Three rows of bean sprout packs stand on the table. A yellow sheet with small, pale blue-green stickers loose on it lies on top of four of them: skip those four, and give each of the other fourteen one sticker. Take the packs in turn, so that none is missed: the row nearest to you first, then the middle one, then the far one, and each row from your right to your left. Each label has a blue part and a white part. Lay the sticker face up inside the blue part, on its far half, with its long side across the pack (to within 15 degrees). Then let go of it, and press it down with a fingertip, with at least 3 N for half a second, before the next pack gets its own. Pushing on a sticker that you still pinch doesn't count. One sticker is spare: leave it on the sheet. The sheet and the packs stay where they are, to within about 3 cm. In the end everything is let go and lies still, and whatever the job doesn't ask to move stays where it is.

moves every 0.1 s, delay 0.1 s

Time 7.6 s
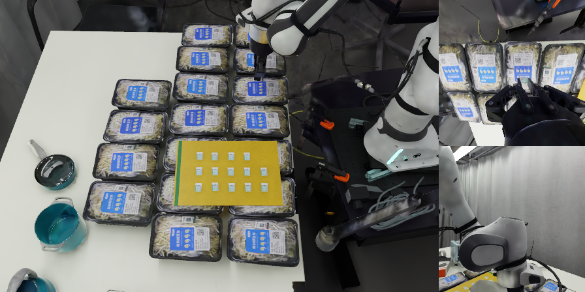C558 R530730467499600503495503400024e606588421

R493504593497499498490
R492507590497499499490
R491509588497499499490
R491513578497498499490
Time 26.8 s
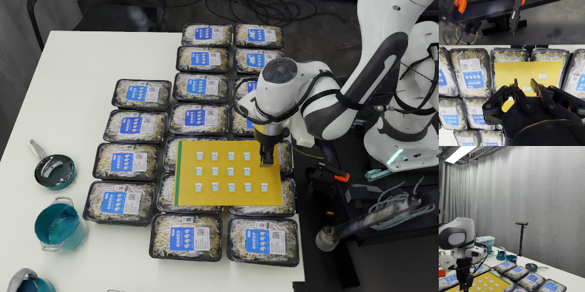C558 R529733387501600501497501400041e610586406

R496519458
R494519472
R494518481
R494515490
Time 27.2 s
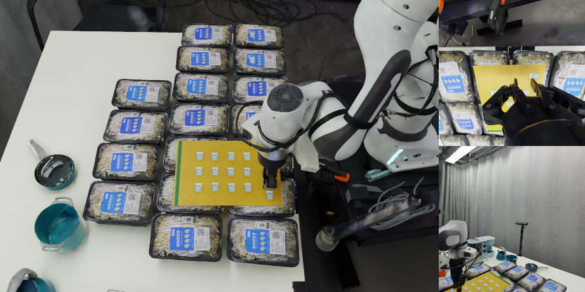C558 R531738372501600501497501400041e604588402

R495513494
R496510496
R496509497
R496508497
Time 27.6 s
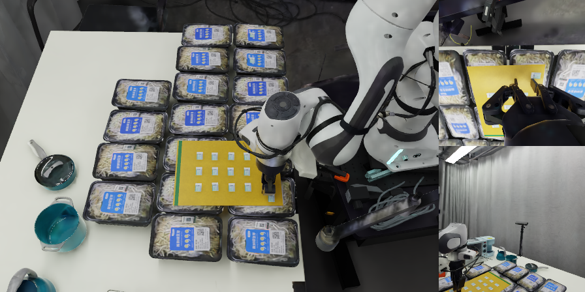C558 R530741371501600501496501400041e600589401

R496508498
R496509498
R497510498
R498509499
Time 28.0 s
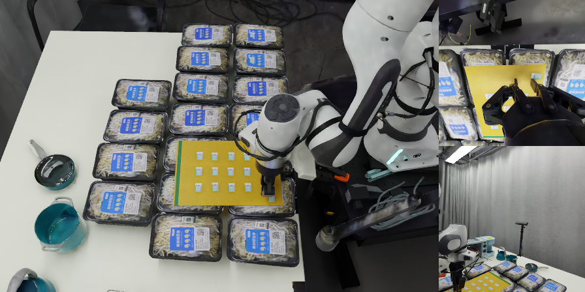C558 R530742370501600501497501400041e599590400

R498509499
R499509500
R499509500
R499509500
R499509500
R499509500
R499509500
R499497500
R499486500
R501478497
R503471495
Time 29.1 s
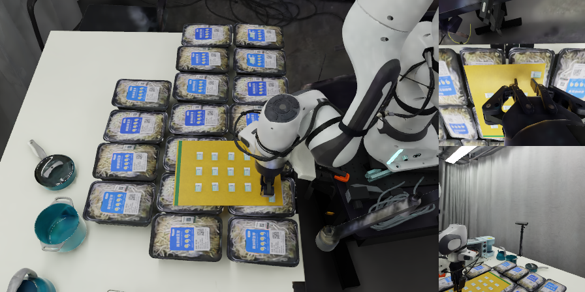C558 R529742370500600501497501400041e599590400

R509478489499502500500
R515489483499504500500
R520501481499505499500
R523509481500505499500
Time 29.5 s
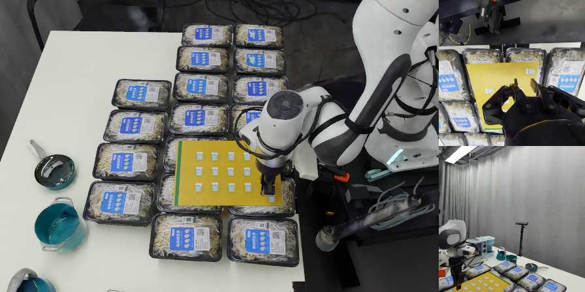C558 R530737367500600501495501400041e603588401

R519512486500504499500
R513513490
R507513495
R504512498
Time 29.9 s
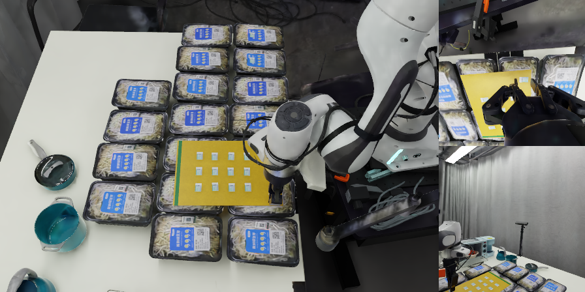C558 R534739363501600501491501400041e603588399

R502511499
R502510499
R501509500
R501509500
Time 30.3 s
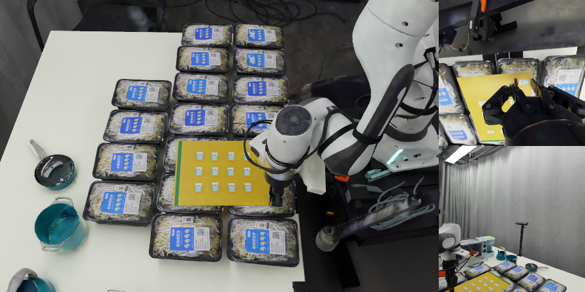C558 R535742362502600501490501401041e601589399

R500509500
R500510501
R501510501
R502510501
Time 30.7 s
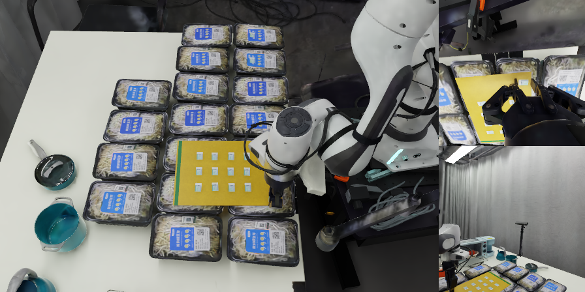C558 R535742362501600501490501400041e600590398

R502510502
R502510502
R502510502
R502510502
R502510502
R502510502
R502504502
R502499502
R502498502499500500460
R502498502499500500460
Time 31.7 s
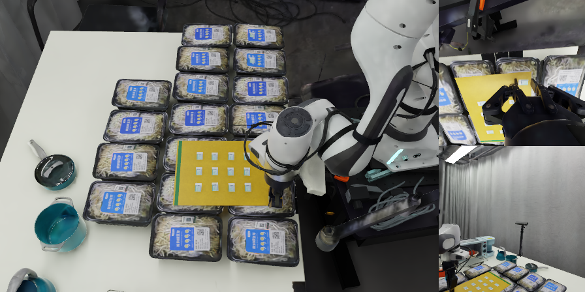C558 R535742362501600501490501400039e600590398

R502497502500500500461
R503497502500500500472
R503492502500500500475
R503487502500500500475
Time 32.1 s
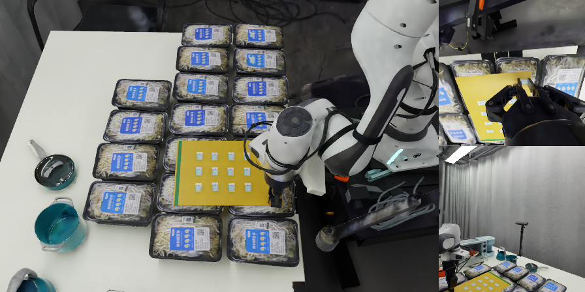C558 R534742362500600501490501400024e601589399

R503479507500500500475
R503473511
R502473526
R501476541
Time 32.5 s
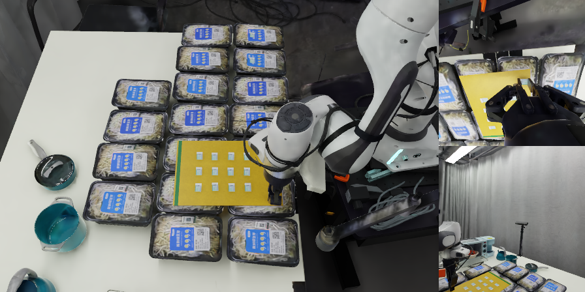C558 R534738363500600501489501401024e604588400

R500483565499498500490
R500489582
R500493595499497499490
R500495600499497499490
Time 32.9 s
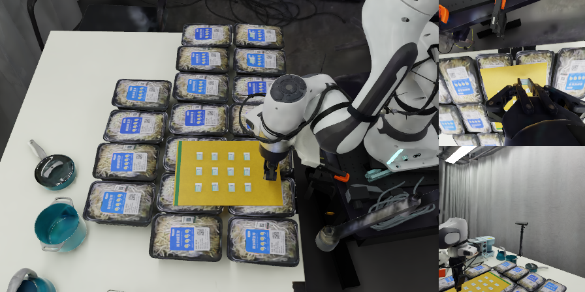C558 R531734380500600501489501401024e610586404

R499495600499496500490
R499496599499496500490
R498497598499496500490
R497498598500496500490
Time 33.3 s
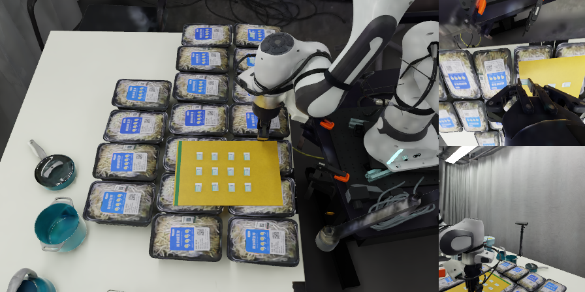C558 R529734411500600500490500401024e611586410

R494501595500496500490
R492505593500495500490
R491511584500495499490
R491516575500496498490
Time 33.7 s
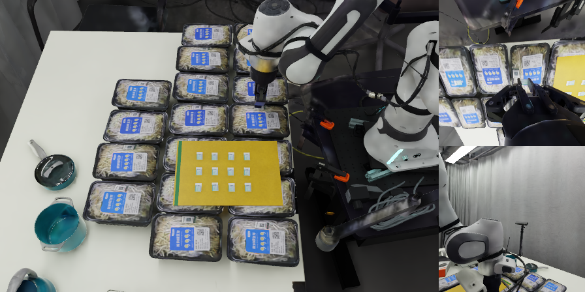C558 R529733440499600501491501400024e609587415

R491519559499497498490
R491521547499497499490
R492520532499497499490
R493518523
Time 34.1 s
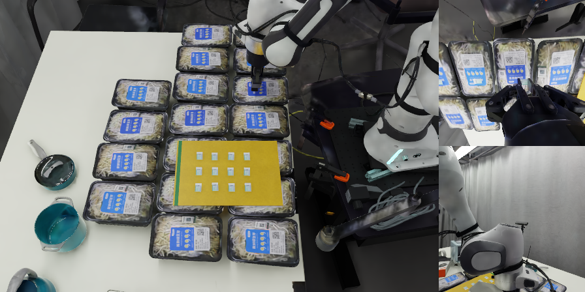C558 R527737458500600500493500400024e601589419

R494514514
R495512509
R496510506
R496508505
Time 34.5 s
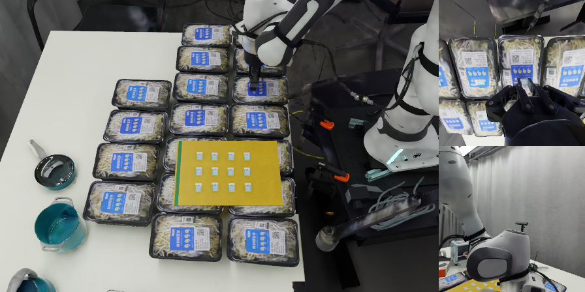C558 R527741461502600500493500400024e595591421

R496508504
R496508504
R496509503
R496510503
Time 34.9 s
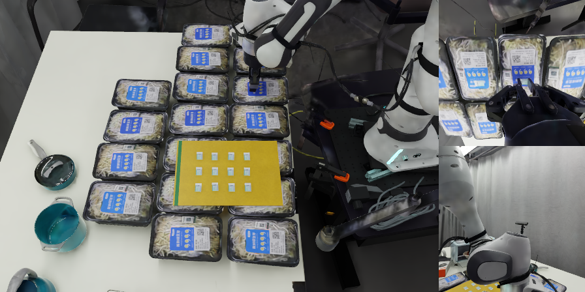C558 R527742462502600500493500400024e594592421

R496510503
R497509503
R497509503
R497509503
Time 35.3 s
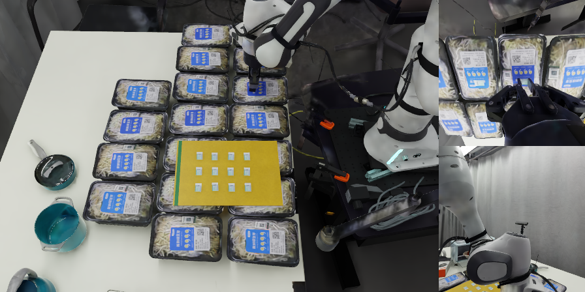C558 R527742462501600500493500400024e593592421

R497509503
R497509503
R497509503
R497509503
R497507503500498501516
R497504503500498501516
R497498503500498501516
R497491503500498501510
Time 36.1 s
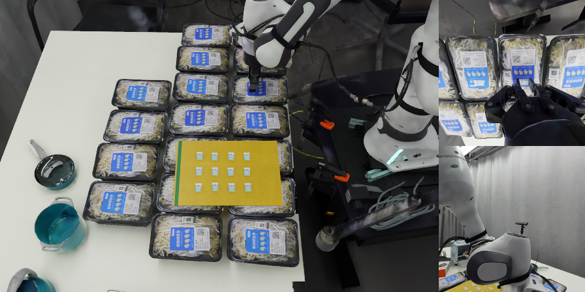C558 R527742462501600500493500400035e593592421

R498487504
R499483506
R502486511
R504489517
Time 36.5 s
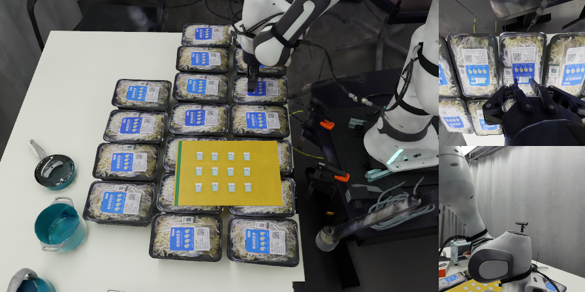C558 R525741462501600500494500400040e594592421

R506496519
R507502520
R505506515
R503509510
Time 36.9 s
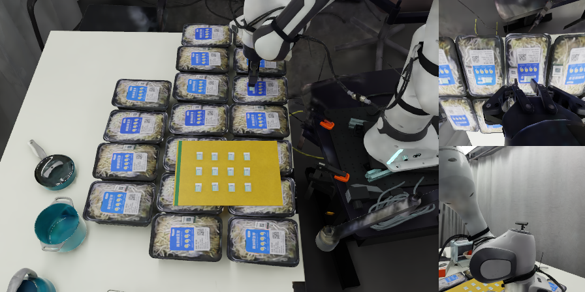C558 R526740466500600501493501400040e595592422

R501510507
R499510505
R498509505
R497509505
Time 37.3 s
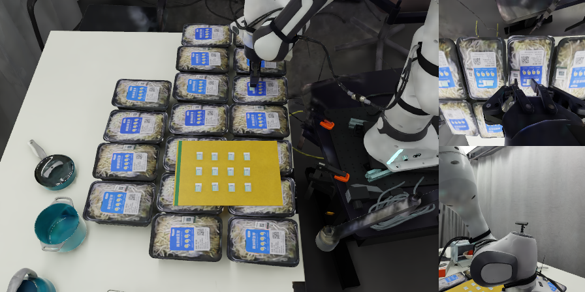C558 R528742467502600500494500400040e593592422

R496511504
R496514504
R496514504
R497514504
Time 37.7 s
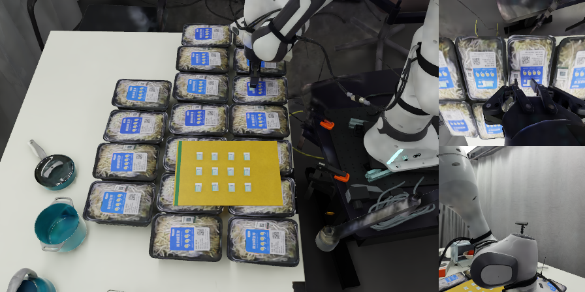C558 R527742467502600500494500400040e593593423

R498514504
R498514504
R498514504
R498513504
R498513504
R498513504
R498500504
R498486504
R498478500
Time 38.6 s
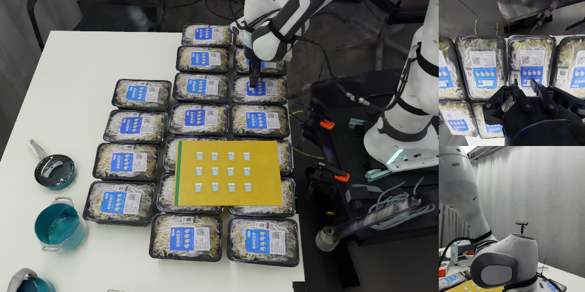C558 R527742468501600500494500400040e593593422

R499472496
R499472482
R499474469
R499482449
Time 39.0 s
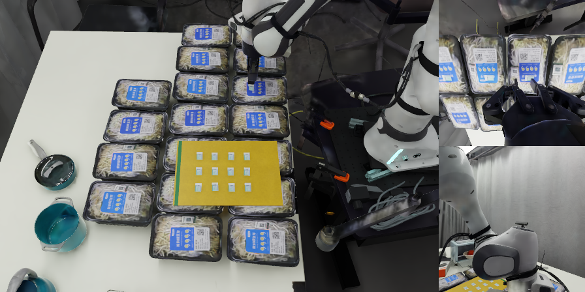C558 R525737466501600500495500400040e596591421

R500488433
R500493418
R500495410
R499496408
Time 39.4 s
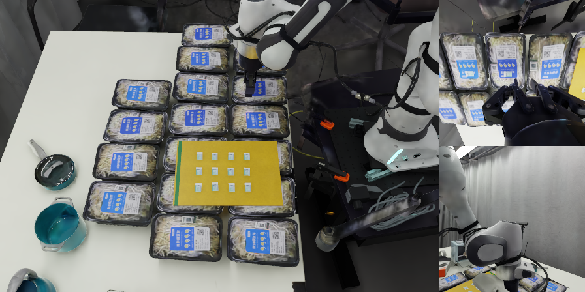C558 R522734447501600500495500400040e601589417

R499496410
R498499416
R497502422501499502500
R497507433
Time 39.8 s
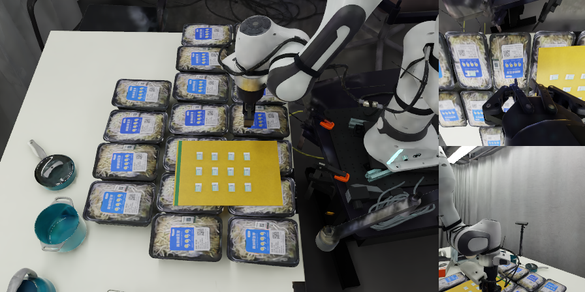C558 R520734418502600500495500400040e603588411

R497510442
R498515457
R497518467
R496518479
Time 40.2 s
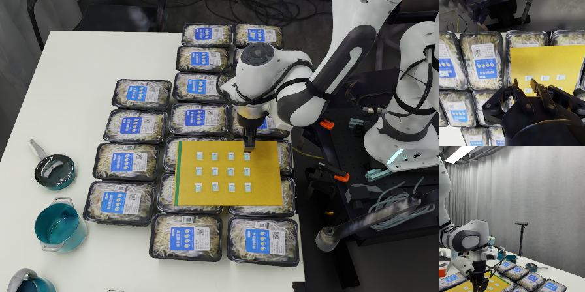C558 R519736400501600500496500400040e601588407

R495517487
R495514494
R495511498
R495509499
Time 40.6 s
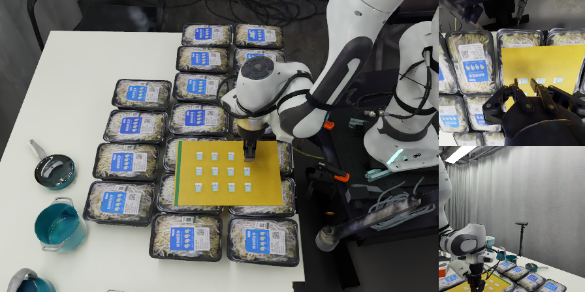C558 R519740395501600500495500400040e597590406

R495508499
R495508499
R495508499
R496509499
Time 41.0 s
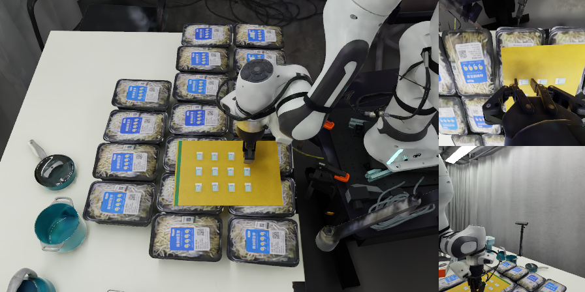C558 R519742396501600500495500400040e595591405

R496510499
R497510499
R497510499
R498510499
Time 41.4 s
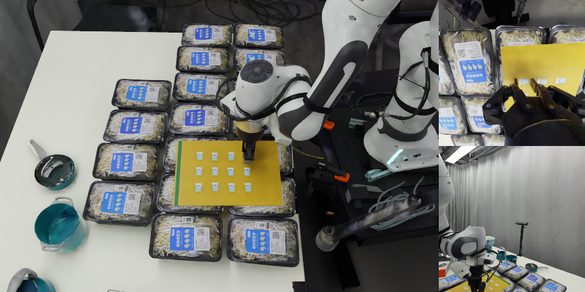C558 R519742395501600500495500400040e595591405

R498510499
R498510499
R498510499
R498510499
R498510499
R498505499
R498500499
R498499499500499501460
R498499499500499500460
R498498499500499500462
R500499499500499500473
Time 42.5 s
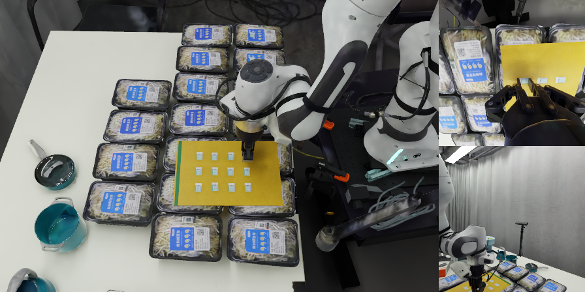C558 R518742395500600500495500400026e595591405

R501494499500499500475
R501488499500499500475
R501480503500499500475
R502473507
R505472521
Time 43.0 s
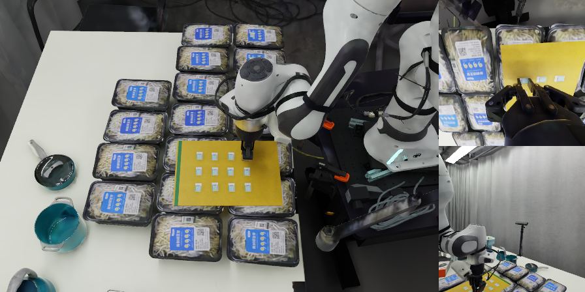C558 R518740395500600500495500400025e596590406

R508474535
R513483554
R518493566
R520501569
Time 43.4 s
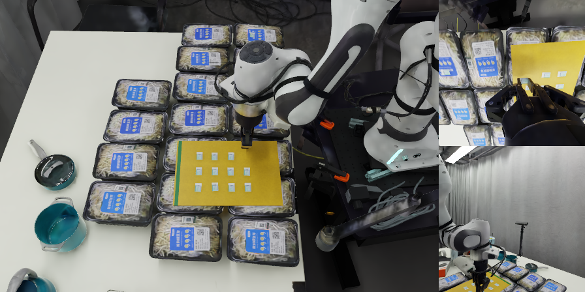C558 R518735404500600500494500400025e601588408

R520506565500498500490
R517508552
R513510540
R509511526
